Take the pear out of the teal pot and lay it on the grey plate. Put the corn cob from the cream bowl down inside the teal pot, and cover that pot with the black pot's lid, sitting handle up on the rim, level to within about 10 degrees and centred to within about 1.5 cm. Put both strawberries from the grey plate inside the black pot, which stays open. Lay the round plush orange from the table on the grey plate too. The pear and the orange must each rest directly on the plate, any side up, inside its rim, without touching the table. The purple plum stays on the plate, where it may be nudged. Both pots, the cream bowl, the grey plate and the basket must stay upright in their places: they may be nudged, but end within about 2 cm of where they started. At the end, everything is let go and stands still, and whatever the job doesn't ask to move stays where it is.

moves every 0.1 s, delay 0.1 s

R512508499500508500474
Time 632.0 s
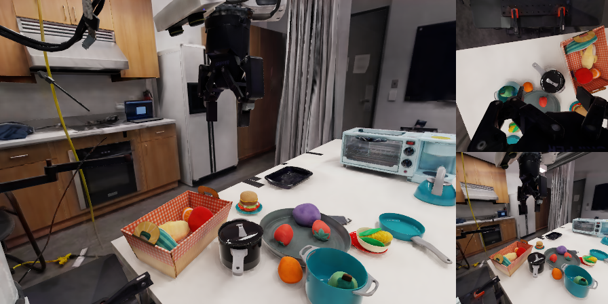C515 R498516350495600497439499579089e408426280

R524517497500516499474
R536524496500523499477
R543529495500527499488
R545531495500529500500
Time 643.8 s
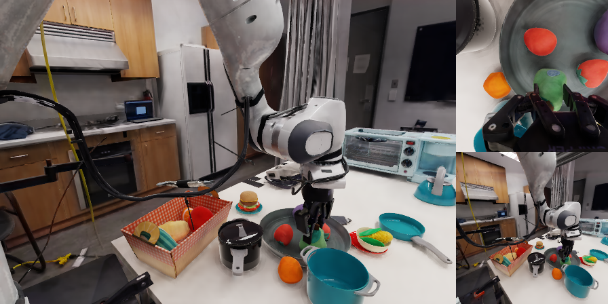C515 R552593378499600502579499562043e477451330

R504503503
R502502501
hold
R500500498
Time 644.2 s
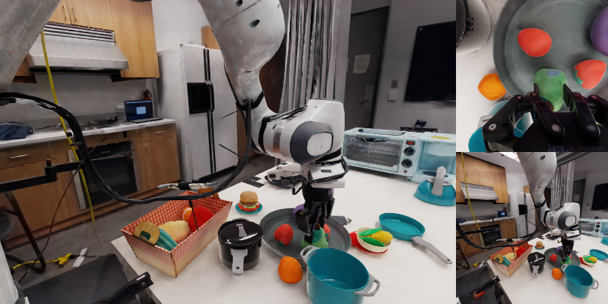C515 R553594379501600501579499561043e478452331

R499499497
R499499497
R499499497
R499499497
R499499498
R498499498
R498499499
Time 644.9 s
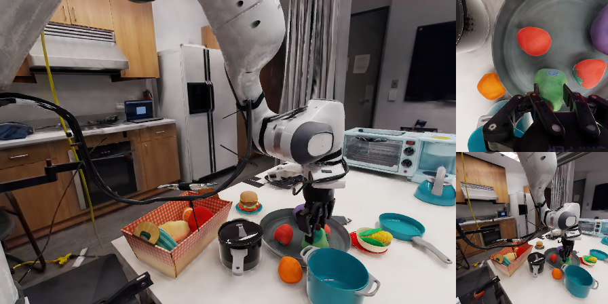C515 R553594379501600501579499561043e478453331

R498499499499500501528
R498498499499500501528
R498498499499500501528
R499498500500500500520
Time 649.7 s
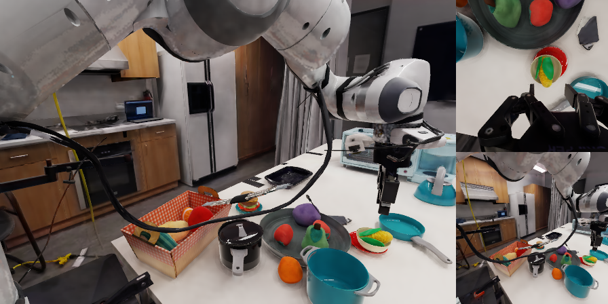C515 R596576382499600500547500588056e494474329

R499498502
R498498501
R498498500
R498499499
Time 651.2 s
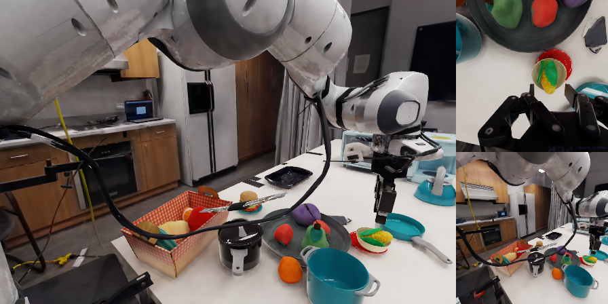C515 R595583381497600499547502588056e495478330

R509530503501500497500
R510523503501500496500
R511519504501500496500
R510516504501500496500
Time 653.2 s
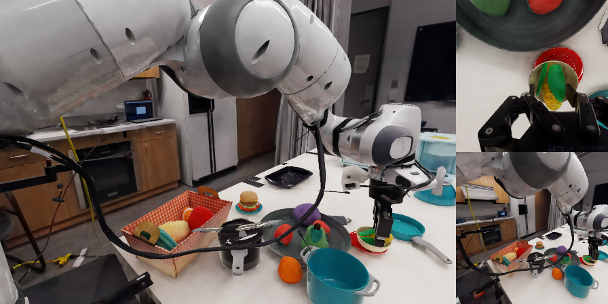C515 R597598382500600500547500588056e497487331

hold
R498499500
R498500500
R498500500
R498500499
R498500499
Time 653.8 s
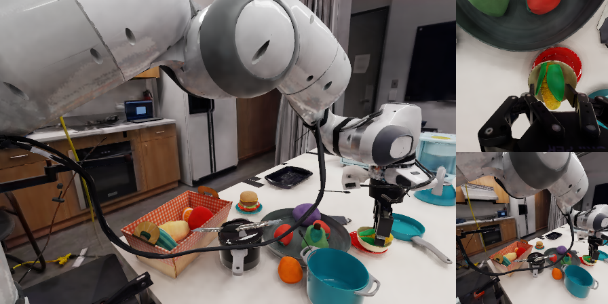C515 R597598382500600500547499588056e497487331

R498500499
R498499499500500501460
R498499499500500500460
R498499499499500500460
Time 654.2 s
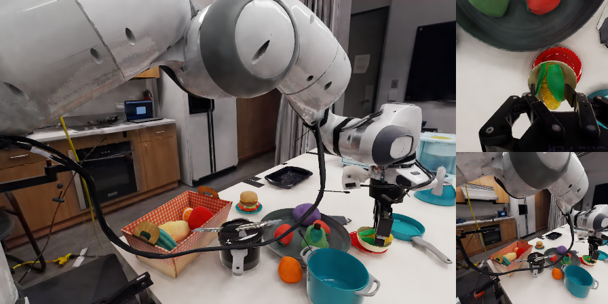C515 R597598382500600501547499588048e497487331

R498499499499500500460
R498499499499500500467
R498499499500500500469
R498499499500500501469
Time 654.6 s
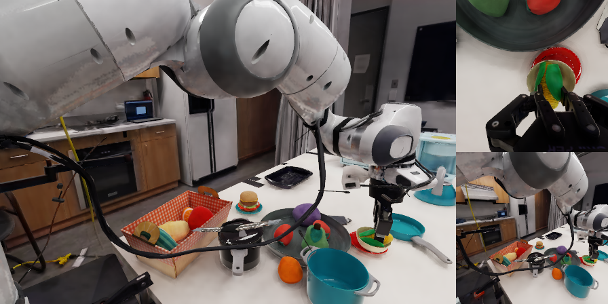C515 R597598382500600500547499588031e497487331

R498499499500500501469
R498499499
R498499499
R498499499
R498499499
R498499499
R498499499
R498499499
hold
R500482500
R500465500
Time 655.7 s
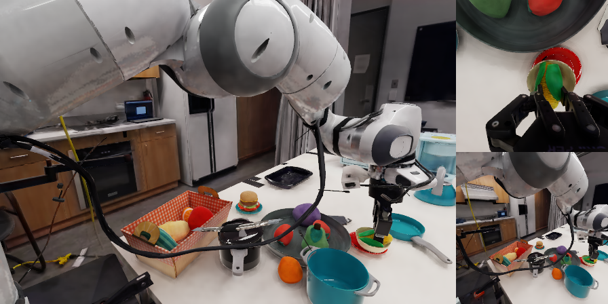C515 R596598382500600500547500588031e497486331

R499453499500495500490
R497448497500489499490
R491456493500482500490
R486468489500477500490
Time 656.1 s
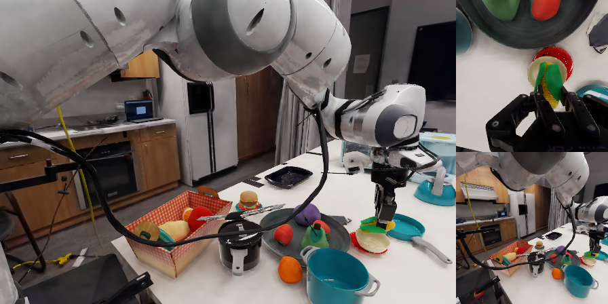C515 R596586382500600500541500591031e496480330

R481478485500474500490
R479484483499473499490
R479487482499472498490
R480487483500472497490
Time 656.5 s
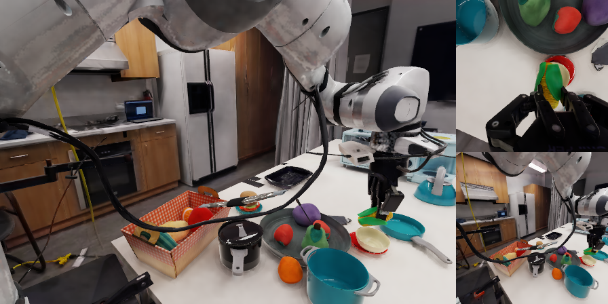C515 R591579378497600500517500598031e493470327

R481488483500471496490
R481488483501471496490
R481488483501471496490
R482488483501471496490
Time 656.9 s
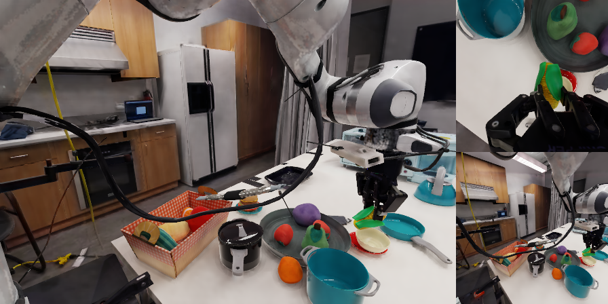C515 R584577373496600500489499599031e489461323

R482488483501471495490
R483489483500471495490
R483489483500471495490
R484490484501471495490
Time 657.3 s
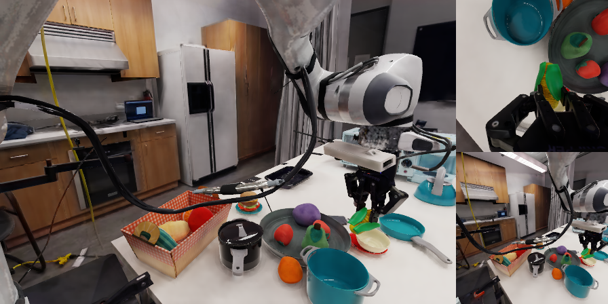C515 R577574367495600500461498592031e486453318

R484490484501471495490
R485490484501471495490
R485490484501471495490
R486489484501471495490
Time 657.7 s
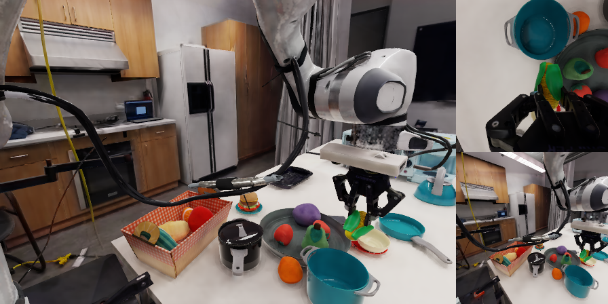C515 R569573362495600500437497577031e481447314

R486490485501471494490
R487490485501471494490
R487491485501471494490
R487491485501471494490
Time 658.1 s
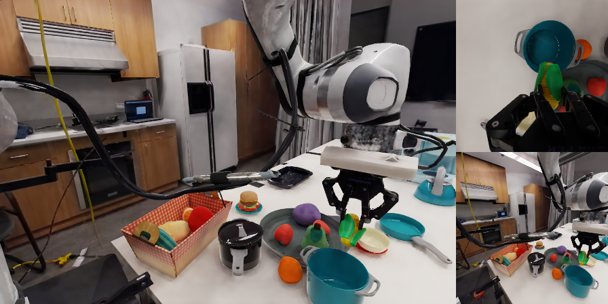C515 R562572357495600499417496556031e477442310

R488492485501471494490
R488493485502471494490
R490496486502472494490
R493497488502474494490
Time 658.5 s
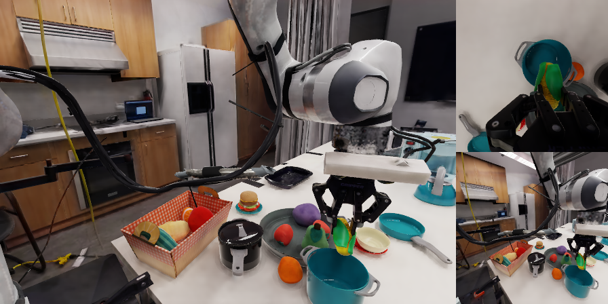C515 R555571351494600499405495530031e472438307

R497498492501479494490
R502500496501483494490
R507502500501487494490
R510503502501489494490
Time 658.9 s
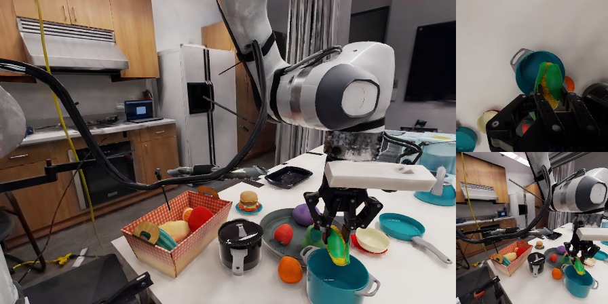C515 R549573347494600499401495511031e469436305

R512503503501490494490
R513504504502491494490
R514505504502492494490
R515504505502493495490
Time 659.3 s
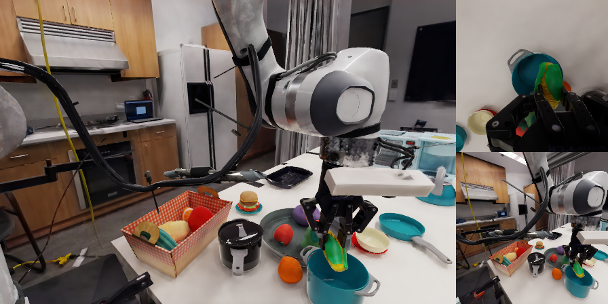C515 R548575346495600499400495502031e469435304

R516502506501495495490
R518500507502496495490
R518500508502497495490
R518500508502498495490
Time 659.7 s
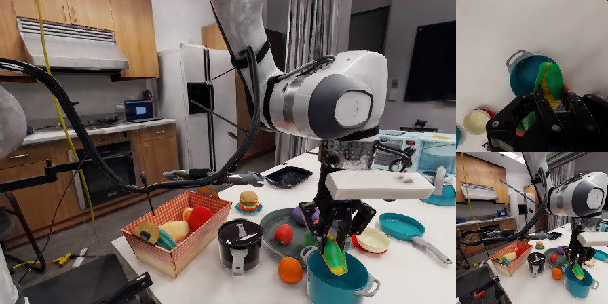C515 R547576345495600498400495498031e469436304

R518500508502498495490
R516500507501499496490
R512501506
R509501504
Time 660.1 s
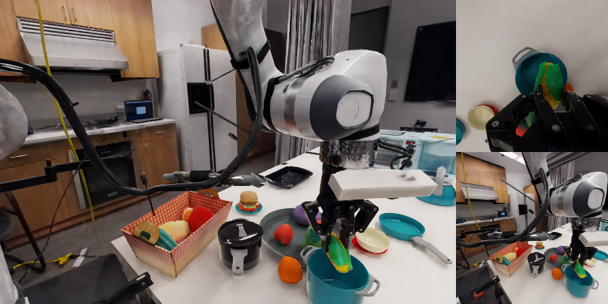C515 R550575346498600500400498496031e470436304

R506501503
R503500502
hold
hold
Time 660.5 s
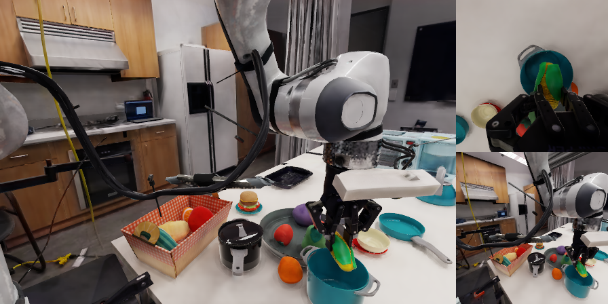C515 R552576347499600500400499496031e471437304

R498499499
R498499499
R498499499
R498499499
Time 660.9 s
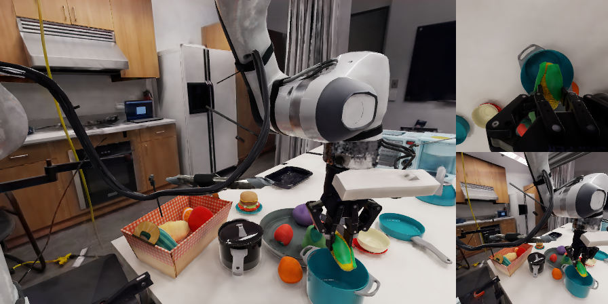C515 R552576347499600500400499497031e472437304

R498499499
R498499499
R498499499
R499509499
R501519499
R501529499
R502536500
R503538500
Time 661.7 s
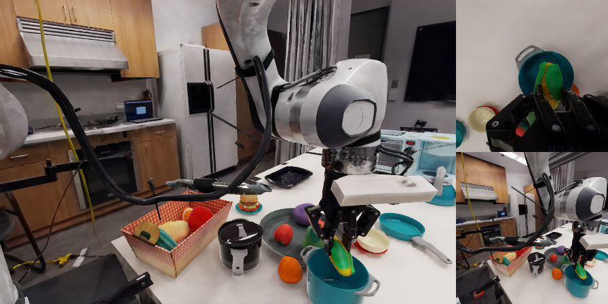C515 R551580347499600499400499497031e473438304

R504534501
R505529502
R506519503
R507515503
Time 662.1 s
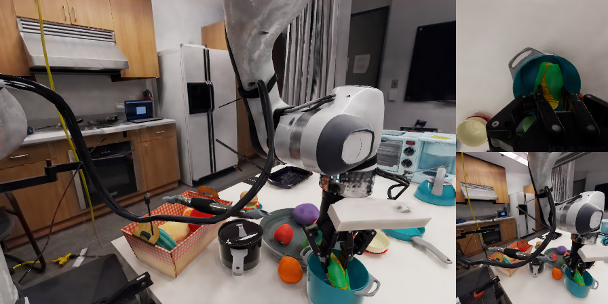C515 R550589346498600499400498497031e479442305

R507512502
R506512501
R506513501
R505514501
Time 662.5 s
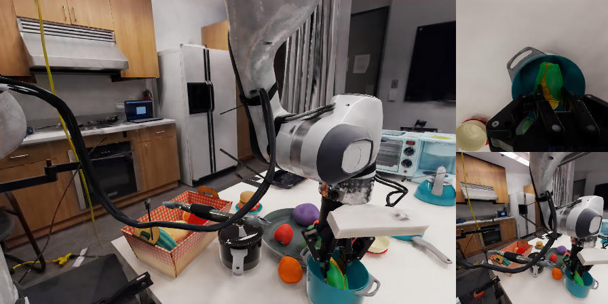C515 R550592347498600499400498497031e480444305

R505514501
R506512501
R506509501
R507507501
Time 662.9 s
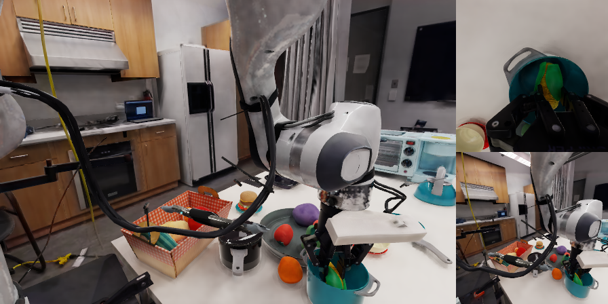C515 R550594347498600500400498497031e482445306

R507505501
R506504501
R506504501
R506504501
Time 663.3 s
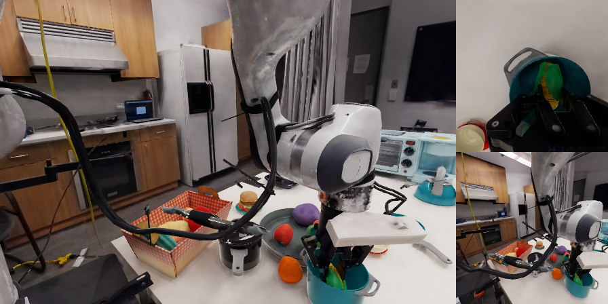C515 R550595347498600500400498497031e482446306

R505504501
R503503501
R502501500
R501500500
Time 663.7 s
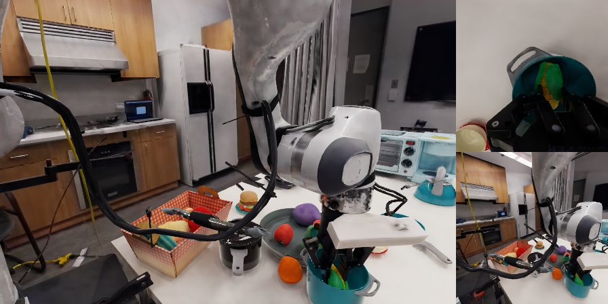C515 R552596347499600500400499497031e483447307

hold
hold
R499499500500500500514
R499499500500500500513
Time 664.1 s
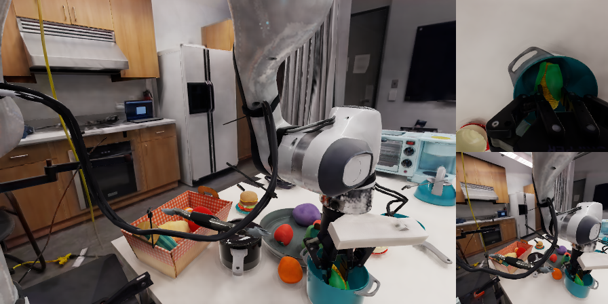C515 R552596347499600500400499497031e483447307

R499499500500500500513
R499499500500500500507
hold
hold
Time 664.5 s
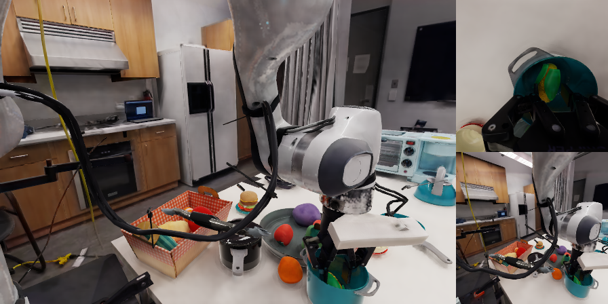C515 R552596347499600500400499497044e483447307

hold
hold
hold
hold
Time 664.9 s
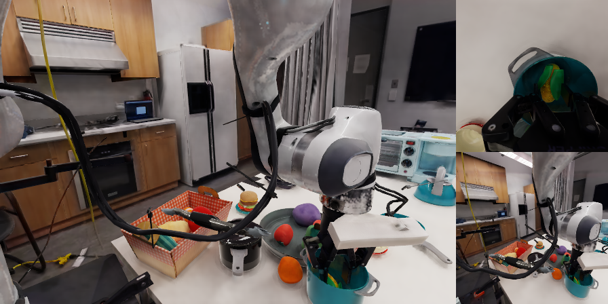C515 R552596347499600500400499497044e483447307

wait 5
R498492499
R498486498
R497476497
R495469496
R492462495
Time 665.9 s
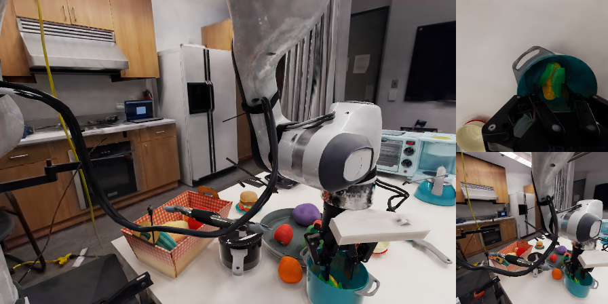C515 R553593347501600500400501497044e481445306

R489457494
R479456501499500502500
R469457507499498502500
R459464515498498502500
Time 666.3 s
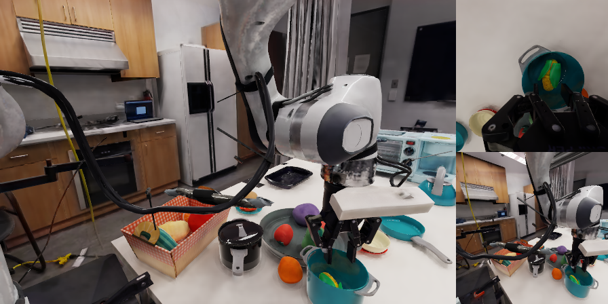C515 R553582348503600499400503497044e475440306

R453470519498498502500
R457478516498499502500
R456482517498499502500
R456483517497500501500
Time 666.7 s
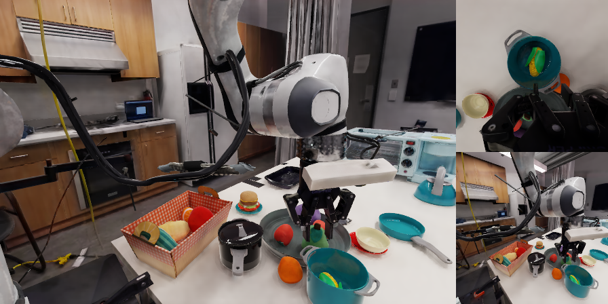C515 R543574354504600497400504493044e465434307

R456484518497500501500
R454484520497500501500
R453484520496499501500
R453484520496499501500
